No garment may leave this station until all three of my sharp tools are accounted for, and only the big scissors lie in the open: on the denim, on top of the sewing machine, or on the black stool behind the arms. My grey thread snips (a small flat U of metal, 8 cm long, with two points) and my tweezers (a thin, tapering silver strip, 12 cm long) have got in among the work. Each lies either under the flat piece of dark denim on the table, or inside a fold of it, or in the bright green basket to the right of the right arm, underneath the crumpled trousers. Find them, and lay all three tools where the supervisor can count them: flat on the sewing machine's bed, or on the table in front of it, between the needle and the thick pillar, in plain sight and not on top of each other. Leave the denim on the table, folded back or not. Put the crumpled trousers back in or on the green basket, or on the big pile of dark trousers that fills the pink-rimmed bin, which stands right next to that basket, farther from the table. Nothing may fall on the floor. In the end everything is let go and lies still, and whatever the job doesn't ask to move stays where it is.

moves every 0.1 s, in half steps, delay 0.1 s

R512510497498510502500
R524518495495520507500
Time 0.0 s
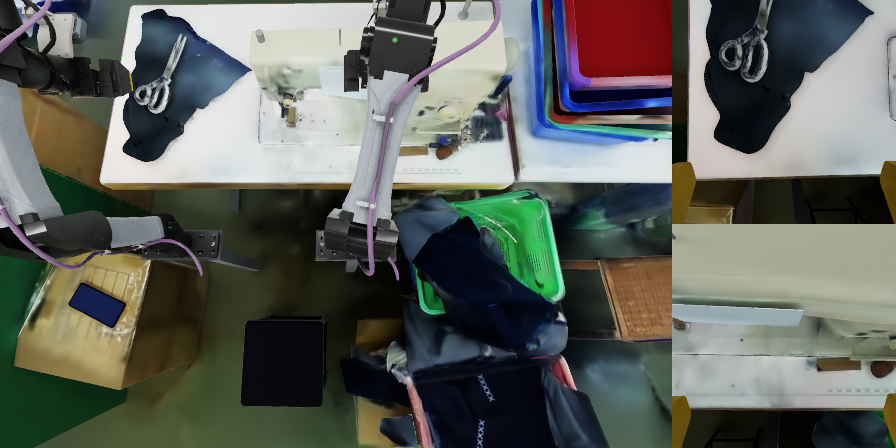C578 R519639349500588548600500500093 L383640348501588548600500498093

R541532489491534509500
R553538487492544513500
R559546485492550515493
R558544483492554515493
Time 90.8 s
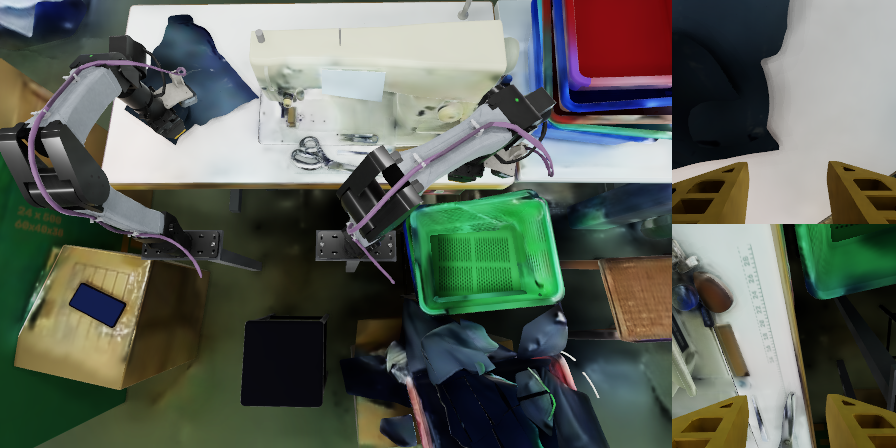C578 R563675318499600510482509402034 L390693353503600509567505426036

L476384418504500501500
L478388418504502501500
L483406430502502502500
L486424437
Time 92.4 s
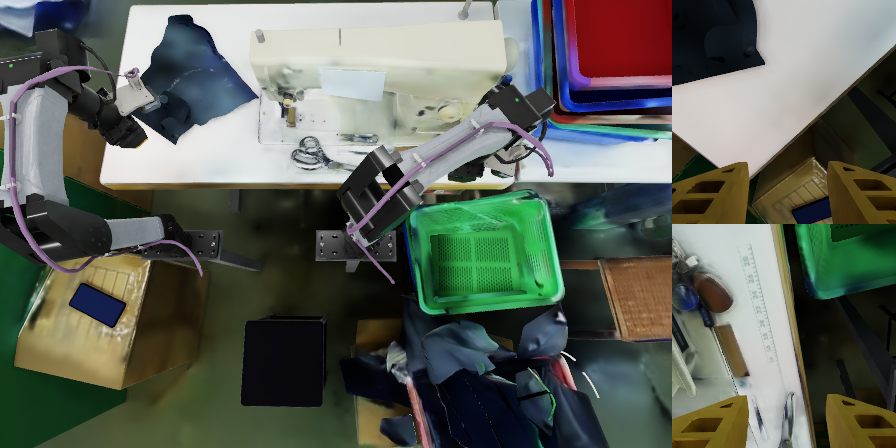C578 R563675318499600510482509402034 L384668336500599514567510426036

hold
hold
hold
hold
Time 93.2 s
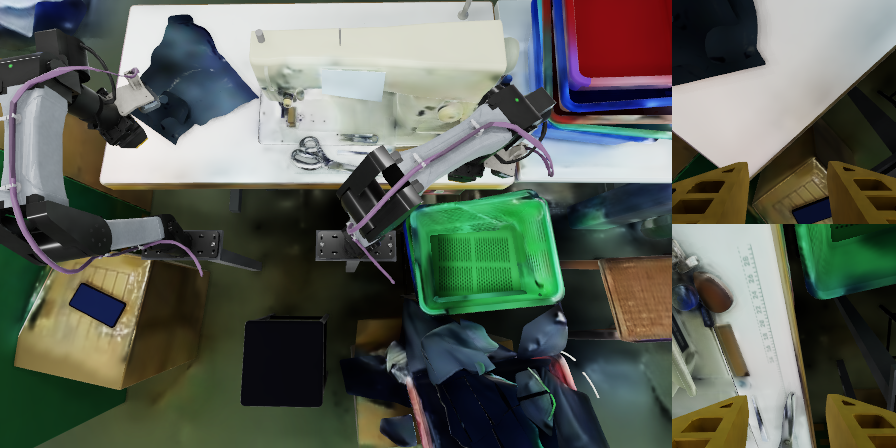C578 R563675318499600510482509402034 L384668336500599514567510426036

hold
hold
hold
hold
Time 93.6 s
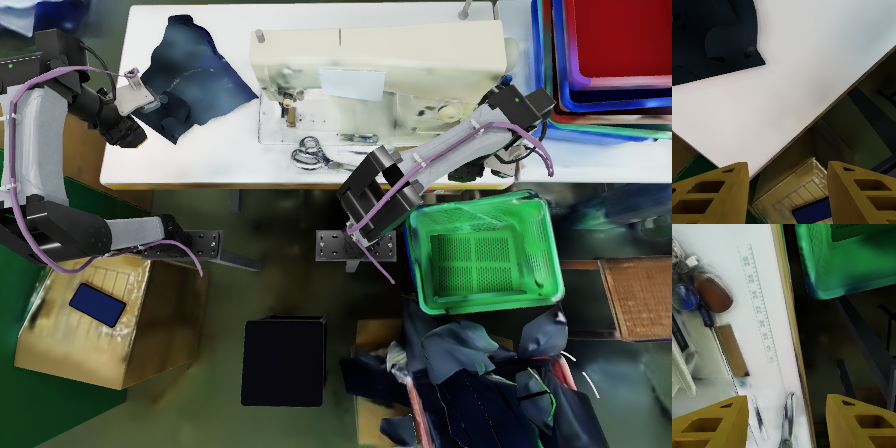C578 R563675318499600510482509402034 L384668336500599514567510426036

done
